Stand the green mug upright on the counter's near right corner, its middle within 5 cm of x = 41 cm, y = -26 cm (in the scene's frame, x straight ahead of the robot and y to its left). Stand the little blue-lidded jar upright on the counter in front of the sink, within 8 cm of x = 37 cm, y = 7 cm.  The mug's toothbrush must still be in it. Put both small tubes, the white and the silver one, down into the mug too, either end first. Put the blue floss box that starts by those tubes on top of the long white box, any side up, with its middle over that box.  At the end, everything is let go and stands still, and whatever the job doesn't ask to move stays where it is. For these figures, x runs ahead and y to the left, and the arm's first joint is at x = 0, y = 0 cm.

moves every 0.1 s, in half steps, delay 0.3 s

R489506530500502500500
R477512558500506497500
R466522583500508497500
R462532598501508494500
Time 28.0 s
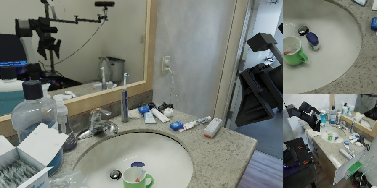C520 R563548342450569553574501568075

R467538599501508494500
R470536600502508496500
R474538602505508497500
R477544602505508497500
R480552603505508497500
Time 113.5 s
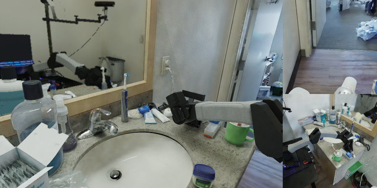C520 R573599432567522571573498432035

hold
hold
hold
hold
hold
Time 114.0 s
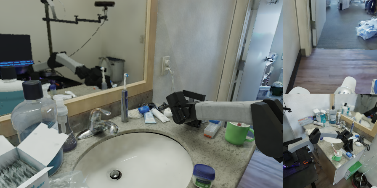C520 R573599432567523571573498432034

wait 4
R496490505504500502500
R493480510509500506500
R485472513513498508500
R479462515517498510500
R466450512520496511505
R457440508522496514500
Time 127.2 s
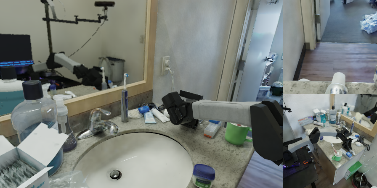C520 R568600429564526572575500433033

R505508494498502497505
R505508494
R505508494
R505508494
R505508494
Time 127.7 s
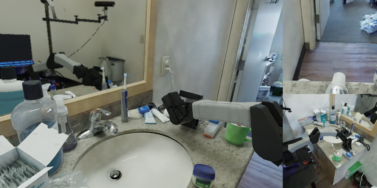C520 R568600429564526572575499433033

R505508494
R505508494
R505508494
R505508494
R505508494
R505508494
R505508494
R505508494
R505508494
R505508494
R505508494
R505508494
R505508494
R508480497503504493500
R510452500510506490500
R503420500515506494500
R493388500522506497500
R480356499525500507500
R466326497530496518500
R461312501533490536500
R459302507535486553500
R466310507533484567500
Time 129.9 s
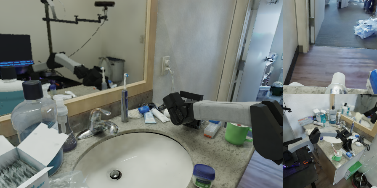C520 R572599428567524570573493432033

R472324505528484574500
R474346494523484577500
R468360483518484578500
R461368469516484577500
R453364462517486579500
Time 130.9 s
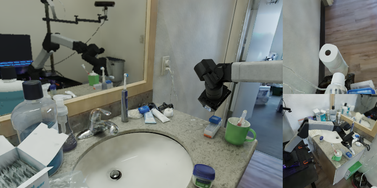C520 R578577421536563569565536433032

R455360416508502580500
R457362408505504580500
R456364404502506579500
R462366412501510578500
R469370422498514577500
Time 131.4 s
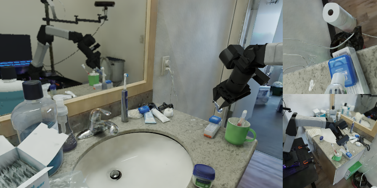C520 R580567406510580559541551424032

R481378442495520572500
R493386459490524569500
R504394482488528563500
R513392501487532558500
R522394524489534554500
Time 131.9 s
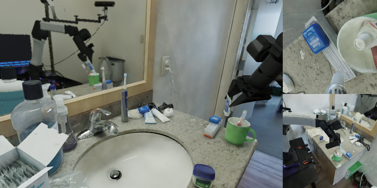C520 R584558393485588546508547412032

R529414534485536552500
R526444526485530545500
R518460519488526538500
R494468509500516527500
R480468509510508517500
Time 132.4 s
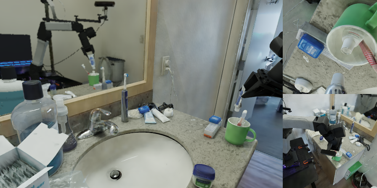C520 R597552398469588535470526408032

R467468509519502509500
R465466513523498505500
R474462511526498499500
R479464508524498493500
R483462507522500489500
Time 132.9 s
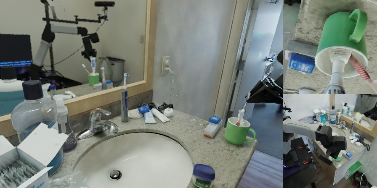C520 R600557398458586528459510409032

R485460506521500488500
R487460506521500488500
R487460506520500486500
R487460506520500486500
R486460505520500486500
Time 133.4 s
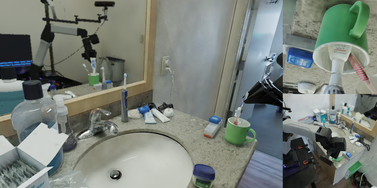C520 R599558398455585529460510409032

R489460505521500488500
R493462507517502493500
R497466510515502497500
R497470510511500502500
R493478507508498504500
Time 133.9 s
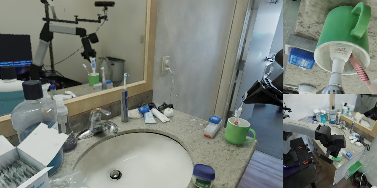C520 R598557398462587532460516410032

R492484503505498504500
R491486501503498505500
R493488500
R492488499
R494490499
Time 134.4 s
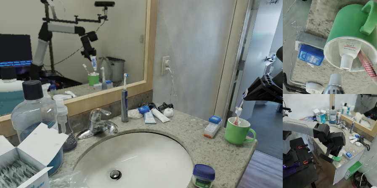C520 R598555399463586536459520411032

R497492500
R499494498
hold
hold
hold
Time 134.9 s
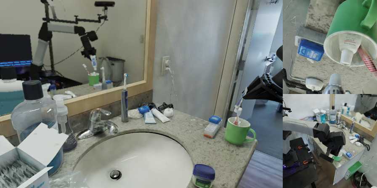C520 R597553399461585537460520411032

R500504500
R500504500
R501504502
R500504500
R500504500
R500504500
R509498496490502497500
R519494492483504493500
R524502488477504492500
R529532482470506489500
R526568474464504491500
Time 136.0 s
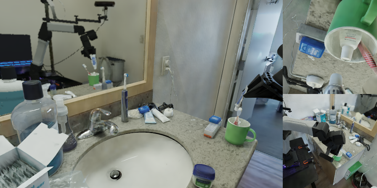C520 R598548399461584538460522411032

R524582475467504492500
R522574482474504494500
R521562488481502494500
R520558491482502496500
R520556491484502494500
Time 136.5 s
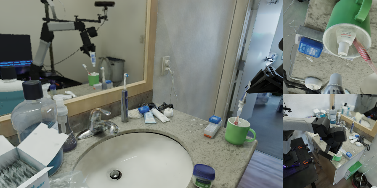C520 R599549397464588532459516410032

R520560491484502494500
R519564489484502494500
R519554492487502495500
R518542497489500495500
R516532501492500496500
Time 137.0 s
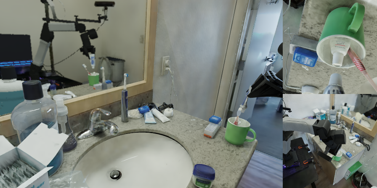C520 R600553396465589528459512410032

R516530501494500495500
R514530502495500496500
R516530501493500497500
R513530501493500497500
R508528501493500497500
R502522499
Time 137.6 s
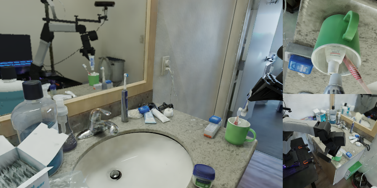C520 R601554395466590527458511410032

R498512497
R498504497
hold
R498496501
R498496501
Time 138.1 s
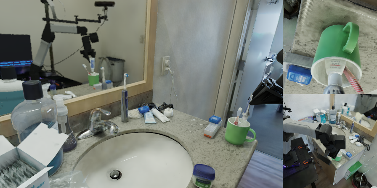C520 R602559395467592523458508409032

R498494501
R498496501
R500496503
R501496502
R500496500
R500496500
R499508506503500500500
R501520509504500499500
R501530509
R502530506506500501500
R502526506507500500500
R502526506509500499500
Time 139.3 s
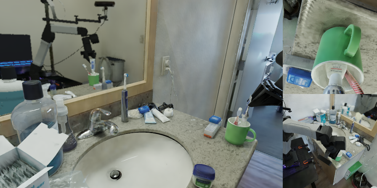C520 R602562396467592523458508409032

R502518506510500500500
R502514506512500499500
R502500506512500499500
R501496504512500499500
R502500503509500499500
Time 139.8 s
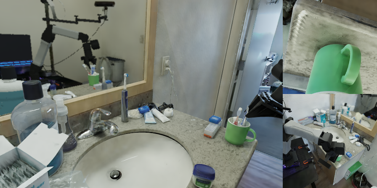C520 R602573396467592522458507409032

R503504500
R503508498
R504512495499500498500
R506516491
R506518488
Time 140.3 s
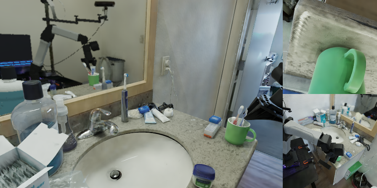C520 R602574397466590526459510410032

R505520489494500499500
R504512492
R503504498
R503502498
R503502498
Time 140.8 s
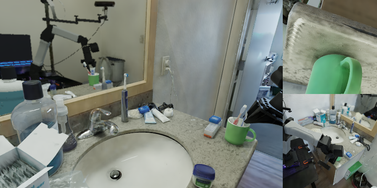C520 R602576395467591524459509409032

R503504498
R503504498
R503502498
R503502498
R503502498
R502502499
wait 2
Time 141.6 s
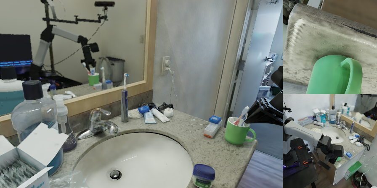C520 R603577395467591524459509409032

hold
R500502497500500500516
R500502497500500500516
R499502498500500500511
hold
hold
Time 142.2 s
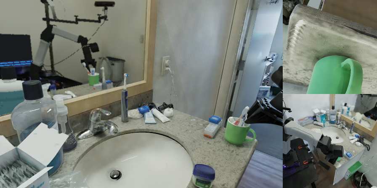C520 R603577395467591524459509409050

hold
hold
R505470504
R511440505
R515414507
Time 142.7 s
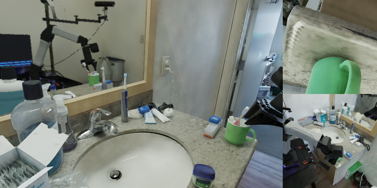C520 R603577395467591524459508409046

R517400507
R522410499
R526424491491500501500
R526444484490498503500
R524454478490498503500
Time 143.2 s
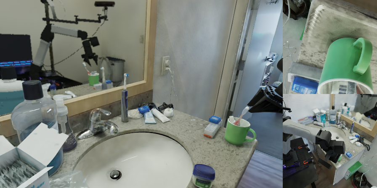C520 R606561398468590530458515410046

R514466475488498504500
R508470480491496504500
R502482482492496506500
R498490484493496505500
R496496488493498505500
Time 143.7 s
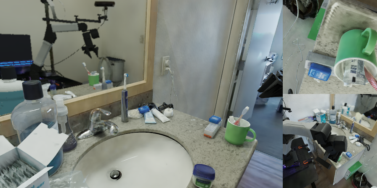C520 R612550398469591529457514411046

R494494495496498505500
R494494499
R494496499
R494496499
R496496501
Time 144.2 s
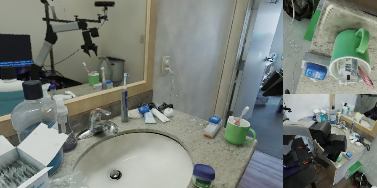C520 R612549396469591527458512410046

R496496501
R498496501
hold
hold
hold
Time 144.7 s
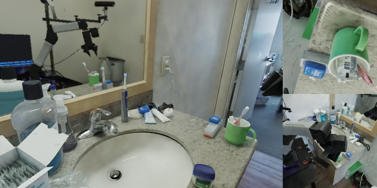C520 R612549396467591526458511410046

hold
hold
hold
hold
hold
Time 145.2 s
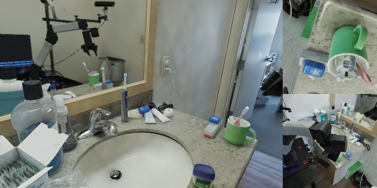C520 R612548396466591526458510410046

hold
hold
hold
hold
hold
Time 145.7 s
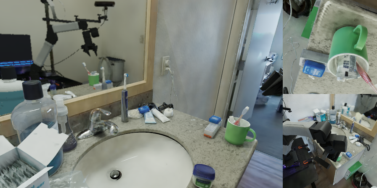C520 R612548396466591526458510410046

hold
hold
hold
hold
hold
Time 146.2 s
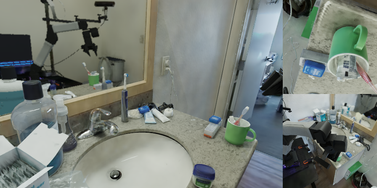C520 R612548396466591526458510410046

done
